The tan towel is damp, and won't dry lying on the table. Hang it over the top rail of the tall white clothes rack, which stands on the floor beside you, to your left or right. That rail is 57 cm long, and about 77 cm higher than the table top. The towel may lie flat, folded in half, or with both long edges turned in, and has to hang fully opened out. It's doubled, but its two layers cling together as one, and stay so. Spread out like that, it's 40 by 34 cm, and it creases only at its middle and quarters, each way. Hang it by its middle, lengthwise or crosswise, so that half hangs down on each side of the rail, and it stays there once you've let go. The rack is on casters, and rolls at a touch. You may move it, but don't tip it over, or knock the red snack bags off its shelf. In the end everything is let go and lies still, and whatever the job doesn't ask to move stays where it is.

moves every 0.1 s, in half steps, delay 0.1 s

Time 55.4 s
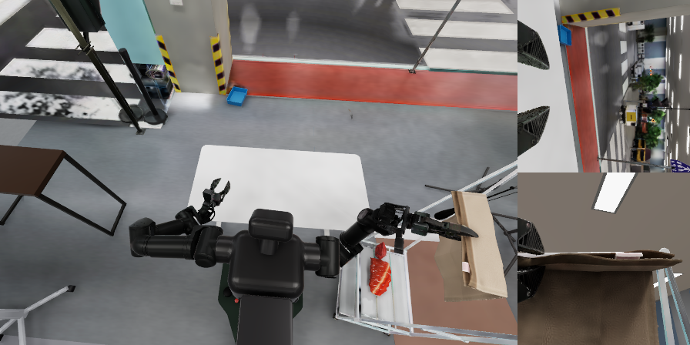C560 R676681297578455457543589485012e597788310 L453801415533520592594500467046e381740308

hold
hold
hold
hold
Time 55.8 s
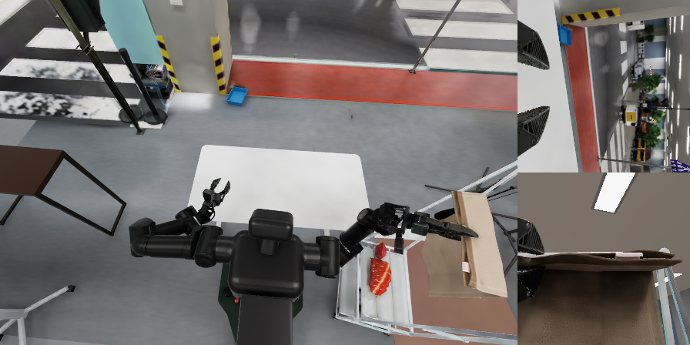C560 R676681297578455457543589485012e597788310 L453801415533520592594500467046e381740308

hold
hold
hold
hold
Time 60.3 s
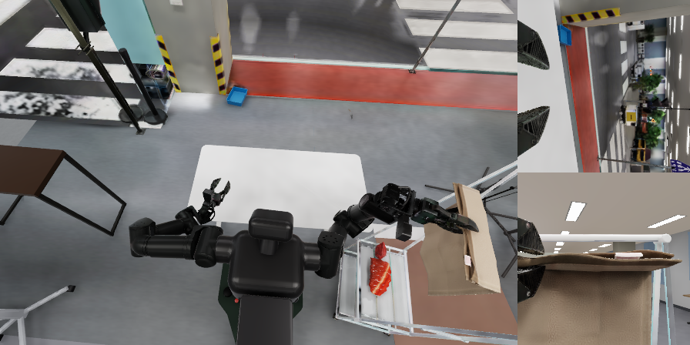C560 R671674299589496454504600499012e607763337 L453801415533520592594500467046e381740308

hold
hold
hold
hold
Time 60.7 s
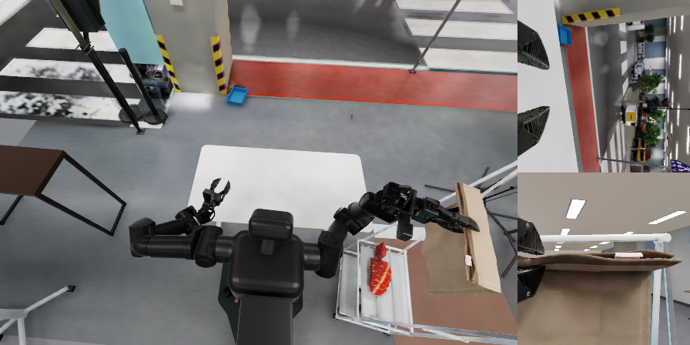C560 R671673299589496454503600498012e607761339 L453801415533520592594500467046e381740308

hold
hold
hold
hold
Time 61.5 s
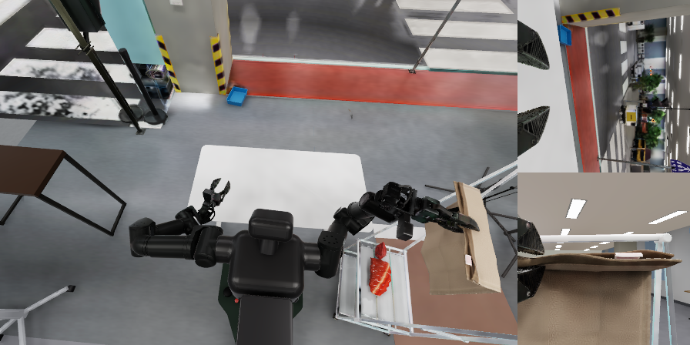C560 R671673299589496454503600498012e607760339 L453801415533520592594500467046e381740308

R500454498497500490490
R500408498493500479490
R497382494492502473490e510440529
R497382494493502475490e501436536
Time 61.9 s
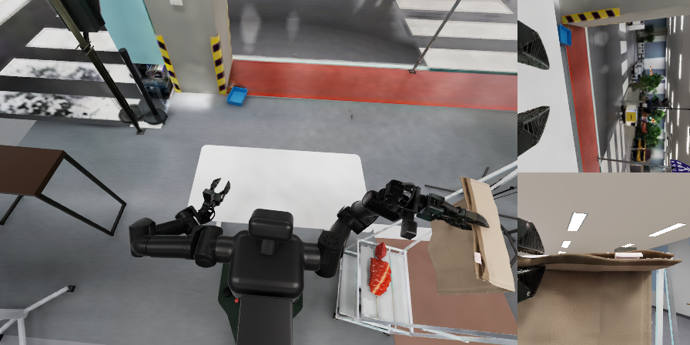C560 R670658299587484454515599493012e610754340 L453801415533520592594500467046e381740308

R500388498495498476490
R499386492493500475490
R499384492493500475490
R501384494493500477490
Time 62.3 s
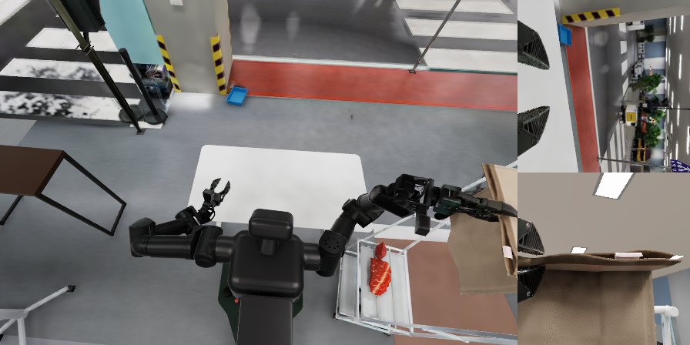C560 R671636299583467456532594489012e614742343 L453801415533520592594500467046e381740308

R505384491495500478490
R507386491495502480490
R511386489496502482490
R515386490494500483490e513420492
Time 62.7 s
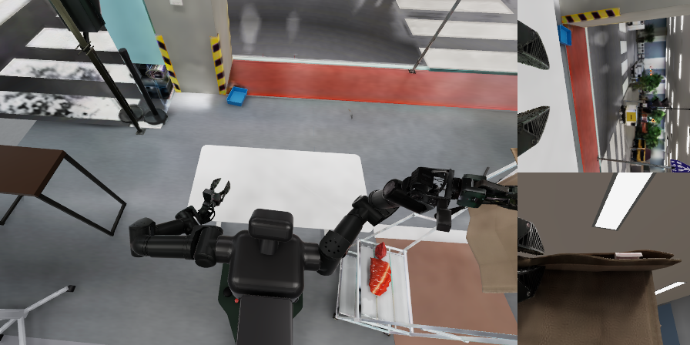C560 R672612299578453458545588484012e620728341 L453801415533520592594500467046e381740308

R515388488496500484490e509418491
R517390488496500484490
R524394485496500484490
R534402479496500486490
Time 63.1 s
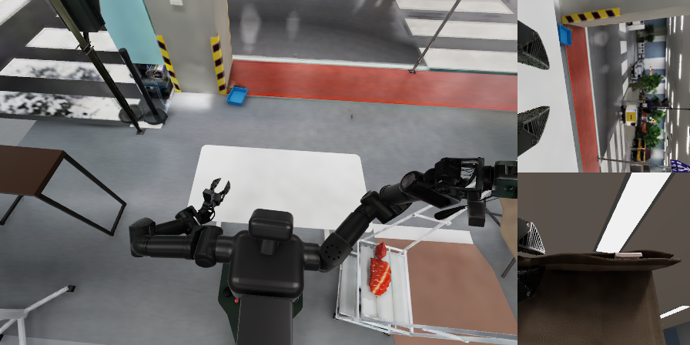C560 R675590297571443460555581481012e622713337 L453801415533520592594500467046e381740308

R553422475497500490490
R568438469499500492490
R576462468
R573478470500500498490
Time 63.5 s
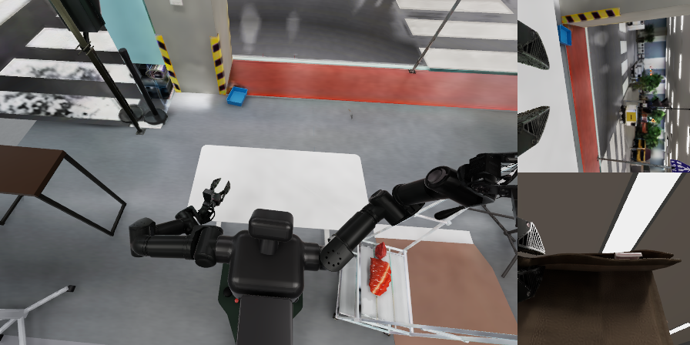C560 R687577293568437461560577480012e623701332 L453801415533520592594500467046e381740308

R569484471
R571490470
R571494470
R569498471500500500490
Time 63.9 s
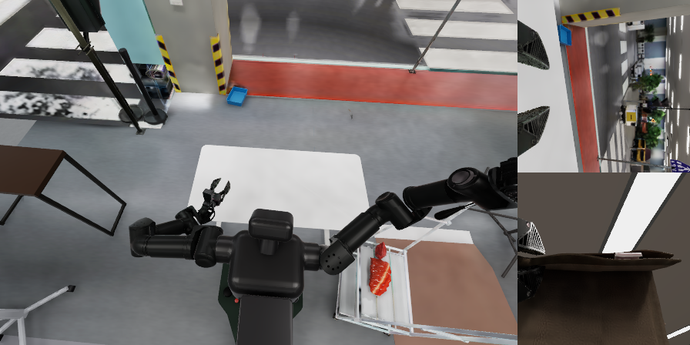C560 R703574287567437462561577479012e625694325 L453801415533520592594500467046e381740308

R567504471
R571508470
R563510473
R561520474503500504490
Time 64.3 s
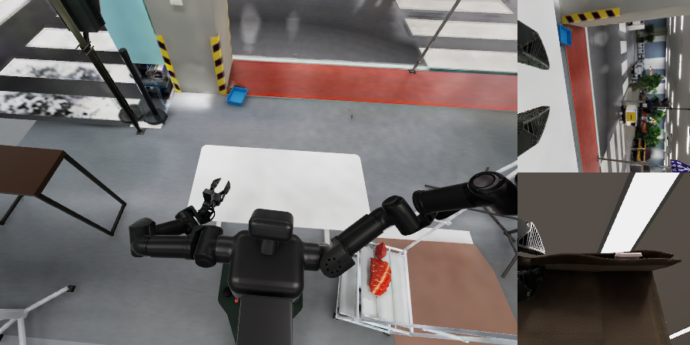C560 R714575283567436462561577479012e626690319 L453801415533520592594500467046e381740308

R561530474503502506490
R548526480
R530542486503500508490
R521560489504500512490
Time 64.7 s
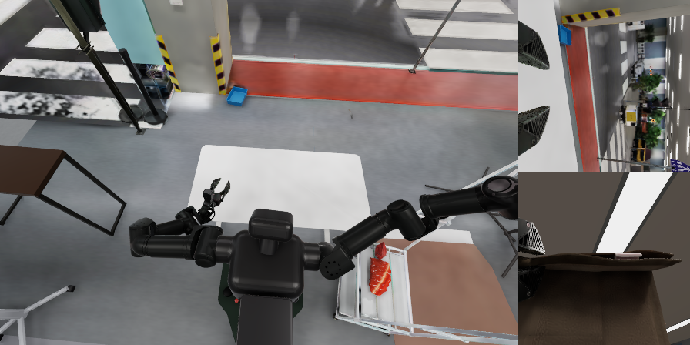C560 R724583280571441460556580481012e627690317 L453801415533520592594500467046e381740308

R511546492503502508490
R494544499503502508490
R484560504504500512490
R482558502503502510490
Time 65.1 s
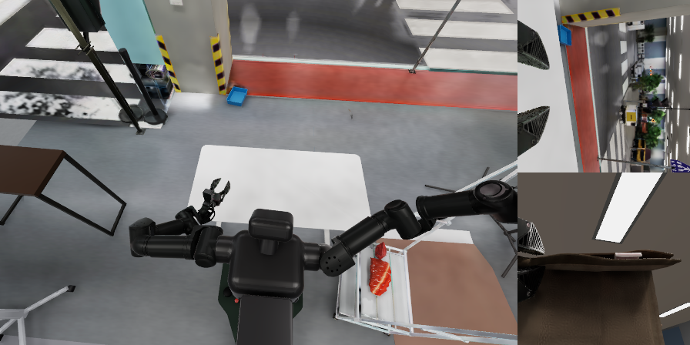C560 R724592280575447459550585483012e629698320 L453801415533520592594500467046e381740308

R476558501504502512490e499552536
R471564508504500514490e493552541
R469560508506500511490
R469560508506502511490
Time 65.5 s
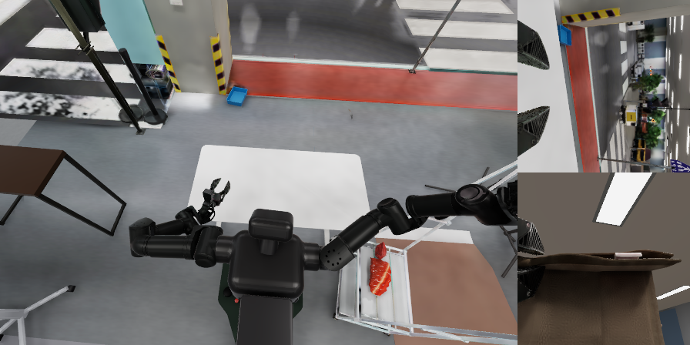C560 R719606281580457457541590486012e628709328 L453801415533520592594500467046e381740308

R463560511506502513490
R463556513504500514490
R461554511504500514490
R457556510506500513490
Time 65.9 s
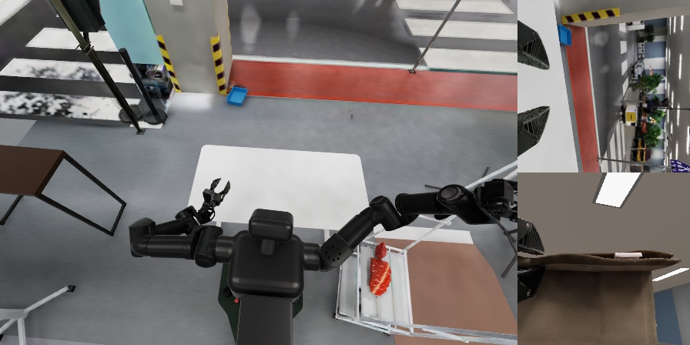C560 R712619284584468456530595489012e626717334 L453801415533520592594500467046e381740308

R459548511505500509490
R453542514503500508490
R448544515503502510490
R455532514503502506490
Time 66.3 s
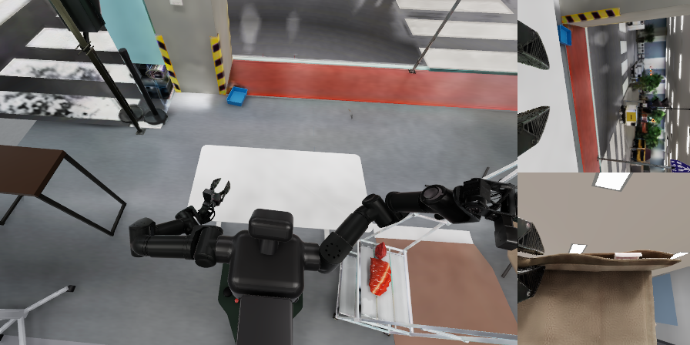C560 R704627286586475455524597492012e623722338 L453801415533520592594500467046e381740308

R452526516503500504490
R440528518
R448518515
R450522517500500502490
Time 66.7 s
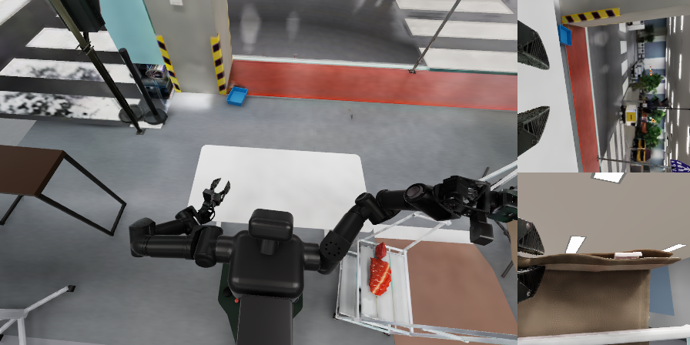C560 R694633290586478455521598493012e618728342 L453801415533520592594500467046e381740308

R444532518
R454522516
R459532513
R455546514
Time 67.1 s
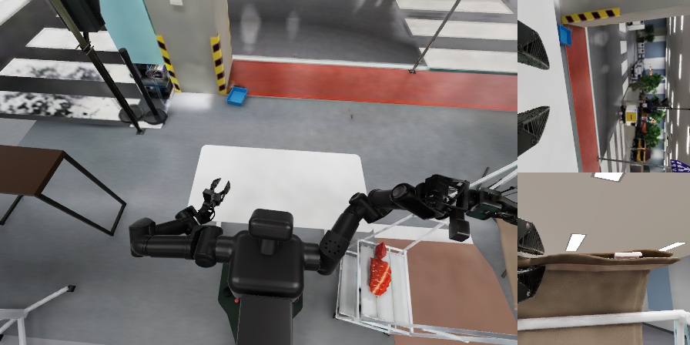C560 R686638293587479455520598493012e615734344 L453801415533520592594500467046e381740308

R467536510
R475542509
R473558508499500496490
R480542505
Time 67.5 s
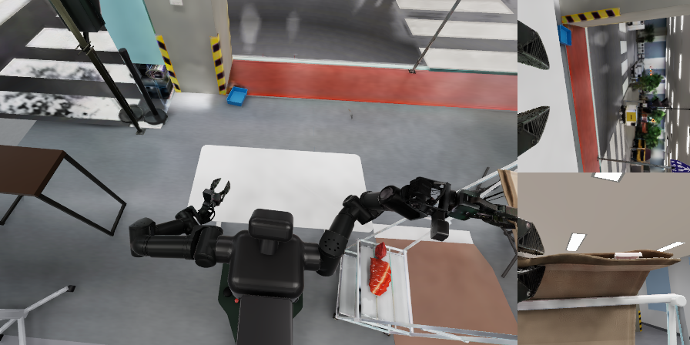C560 R679649295586478455521598493012e610746345 L453801415533520592594500467046e381740308

R488542502497500492490
R490556501496500488490
R496576501494502489490
R502574498494502487490
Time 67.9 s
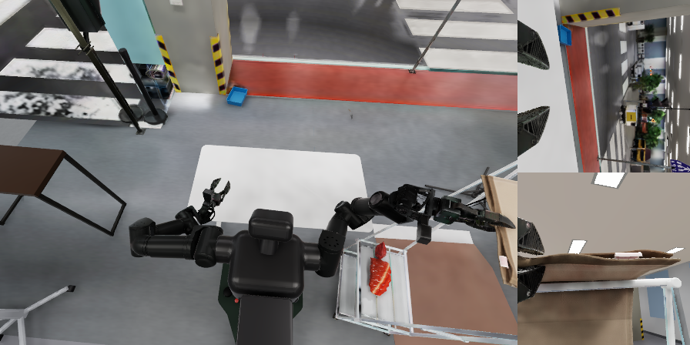C560 R678658296585471455528596491012e605758343 L453801415533520592594500467046e381740308

R502548498497500492490
R505540495495500493490
R507536493496500488490e491560449
R511544492497502490490e494562440
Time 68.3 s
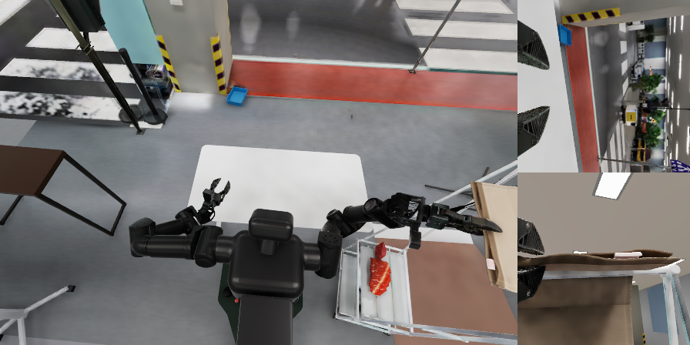C560 R680668295582463457536593489012e599771336 L453801415533520592594500467046e381740308

R505524495495502495490
R508520497496502497490
R505518495497502494490
R507522495497500494490e504528457
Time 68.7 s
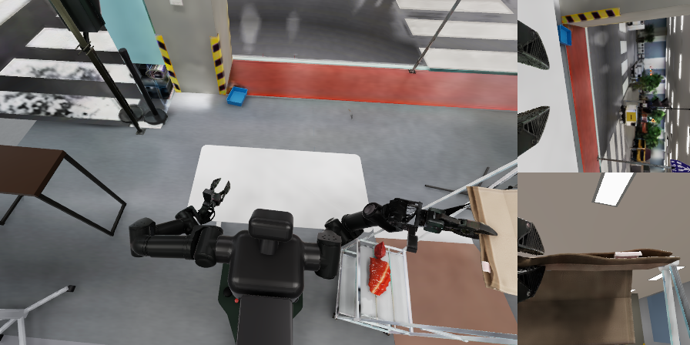C560 R681671295580459457539591487012e598778329 L453801415533520592594500467046e381740308

R507518495e512526452
R505514495497502496490
R506512497497502496490
R508516497497502496490
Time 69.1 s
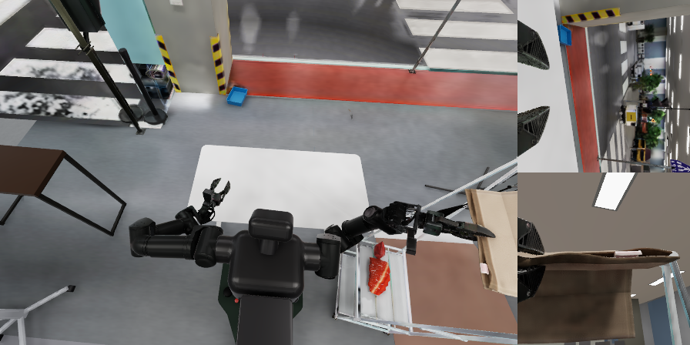C560 R682674295579456457542589485012e598782322 L453801415533520592594500467046e381740308

R506514497e509516462
R504510497e512512468
hold
hold
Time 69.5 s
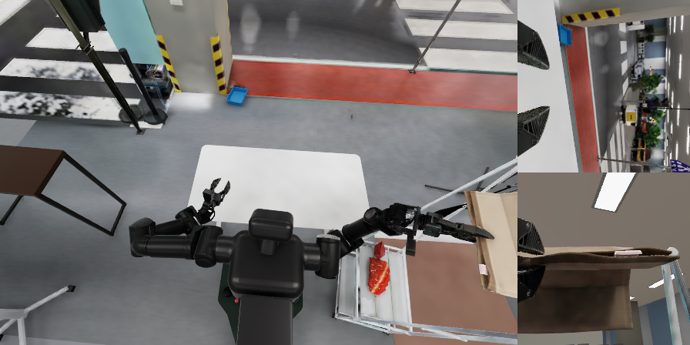C560 R683676294579456457542589485012e599784319 L453801415533520592594500467046e381740308

hold
hold
hold
hold
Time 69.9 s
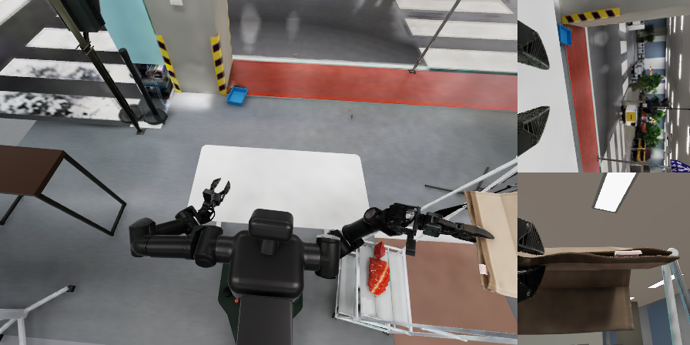C560 R683676294579455457542589485012e599784319 L453801415533520592594500467046e381740308

hold
hold
hold
hold
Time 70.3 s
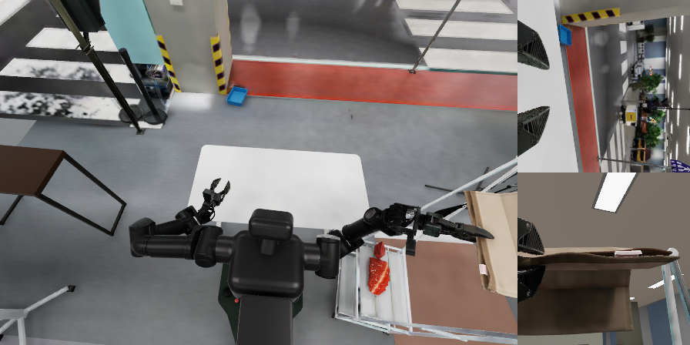C560 R683676294578455457543589485012e599784319 L453801415533520592594500467046e381740308

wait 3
R500500498500500500536
R500500498500500500536
R500500500500500500531
R500498500500500500514
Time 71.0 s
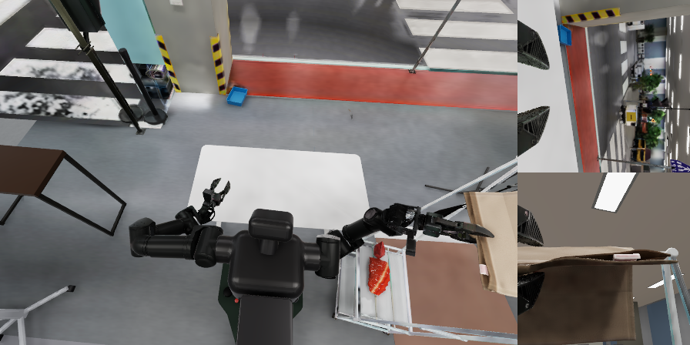C560 R683676294579455457542589485042e599784319 L453801415533520592594500467046e381740308

hold
hold
hold
hold
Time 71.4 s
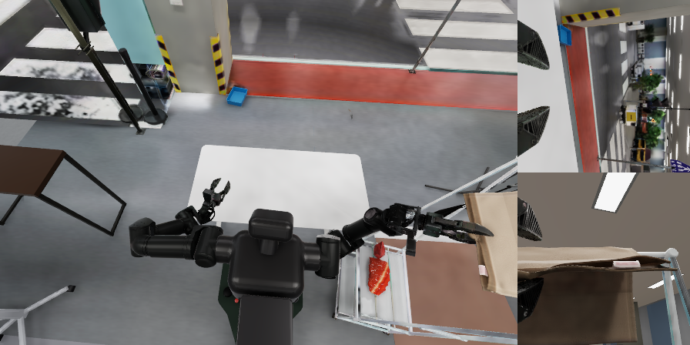C560 R683676294578455457543589485046e598784319 L453801415533520592594500467046e381740308

R481514511
R462526521
R451532529
R449528529e482528456
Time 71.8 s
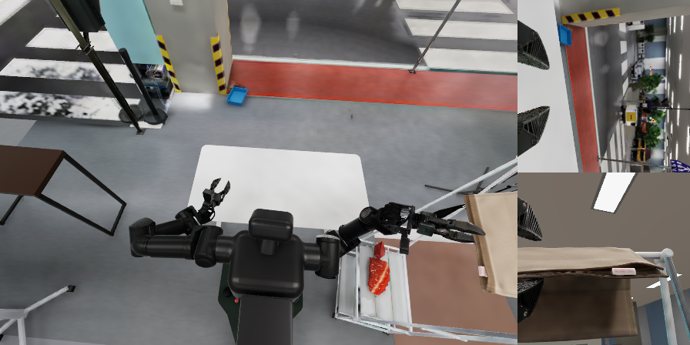C560 R677680297578455457542589485046e595787317 L453801415533520592594500467046e381740308

R443514530e500520452
R438496534
R439478530500498502500
R443468528503496508500e535478518
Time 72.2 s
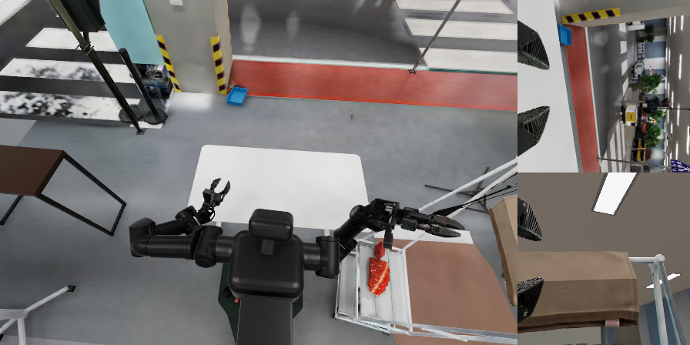C560 R665681302579457457540590484046e595787315 L453801415533520592594500467046e381740308

R446444519507498509500e558452545
R449424515506500511500
R473450508505498507500
R488478498e502482528
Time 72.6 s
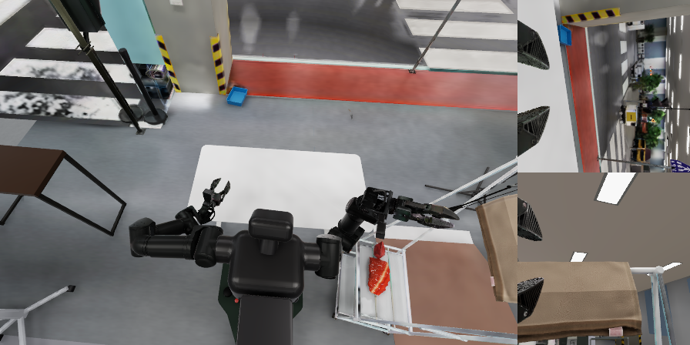C560 R657670305582465456534593488046e601780323 L453801415533520592594500467046e381740308

Re491500507
hold
hold
hold
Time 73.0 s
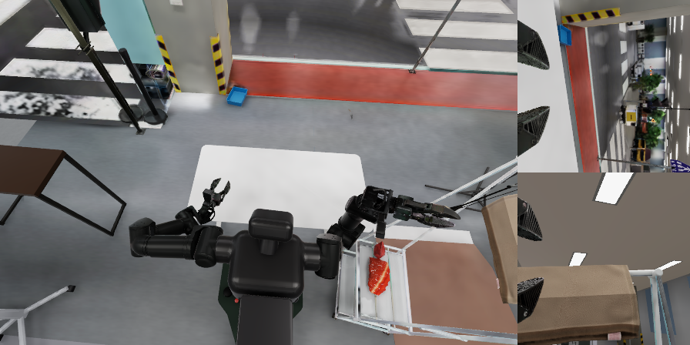C560 R657670305583465456534593488046e601778326 L453801415533520592594500467046e381740308

hold
hold
hold
hold
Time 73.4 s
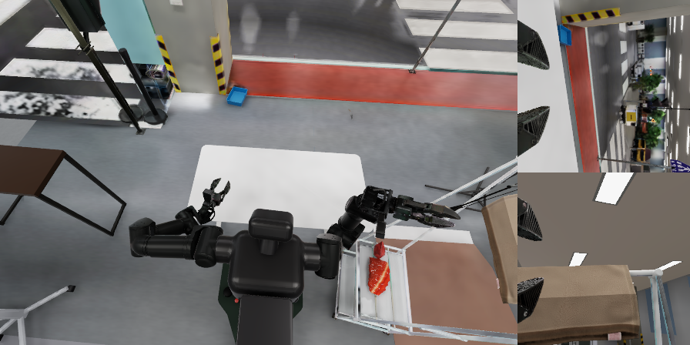C560 R657670305583465456534593488046e601778326 L453801415533520592594500467046e381740308

hold
hold
hold
hold
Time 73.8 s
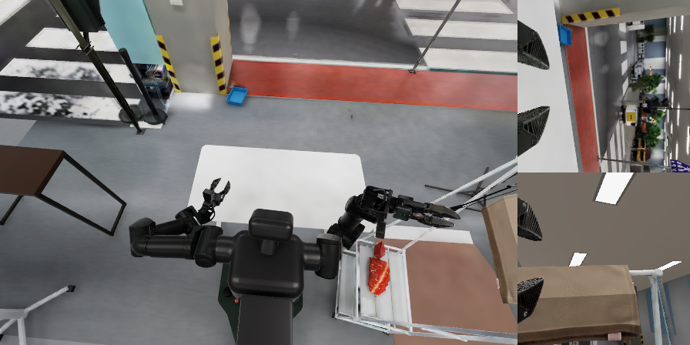C560 R657670305583465456534593488046e601778326 L453801415533520592594500467046e381740308

hold
hold
hold
hold
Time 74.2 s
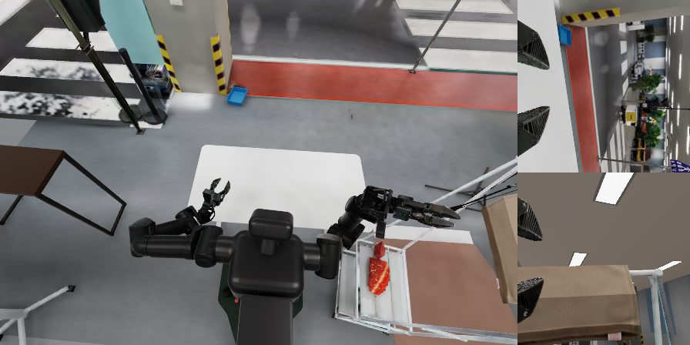C560 R657670305583465456534593488046e601778326 L453801415533520592594500467046e381740308

done
